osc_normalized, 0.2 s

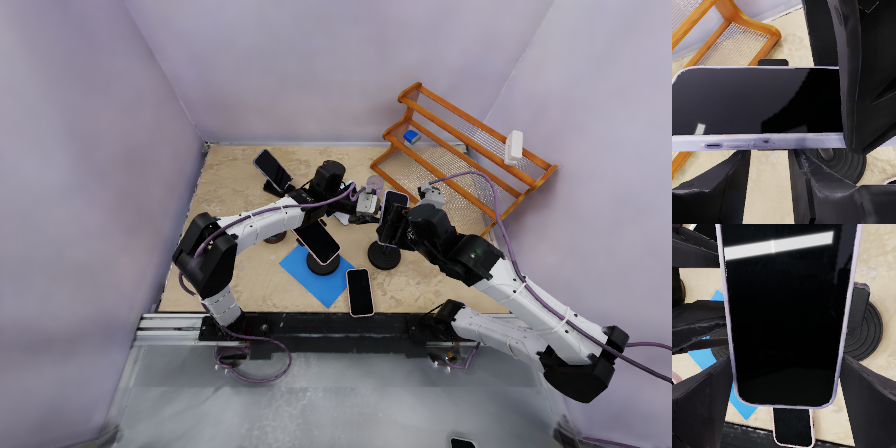R 220 -144 223, 76 23 -61, -2 -93 -37, 75. L 271 -118 215, -13 -96 -26, -93 21 -31, 26. Camera -108 12 855, 48 0 -88, 0 -100 1

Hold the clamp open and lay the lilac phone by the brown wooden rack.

[-0.063, -0.014, 0.067, -0.117, 0.007, -0.083, 0.23, -0.004, 0.002, -0.003, 0.000, 0.000, 0.000, 1.00]
